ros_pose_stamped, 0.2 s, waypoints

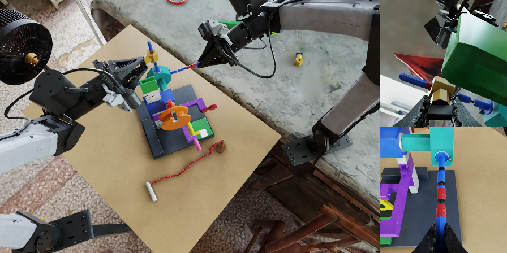R 295 -131 163, -4 87 -49, 100 3 -2, 8. L 275 27 254, 28 -96 6, -37 -17 -92, 21. Camera -83 15 709, 36 -10 -93, -32 -95 -2
right_pose: {position: {x: 0.2947, y: -0.1314, z: 0.1625}, orientation: {x: -0.604, y: -0.617, z: -0.343, w: 0.369}}
right_gripper: {position: 0.0076}
left_pose: {position: {x: 0.2754, y: 0.0267, z: 0.2536}, orientation: {x: 0.234, y: -0.644, z: 0.727, w: 0.044}}
left_gripper: {position: 0.0207}

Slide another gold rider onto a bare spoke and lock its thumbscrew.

right_pose: {position: {x: 0.2950, y: -0.1313, z: 0.1633}, orientation: {x: -0.604, y: -0.617, z: -0.344, w: 0.369}}
right_gripper: {position: 0.0048}
left_pose: {position: {x: 0.2754, y: 0.0267, z: 0.2526}, orientation: {x: 0.396, y: -0.559, z: 0.689, w: 0.236}}
left_gripper: {position: 0.0084}
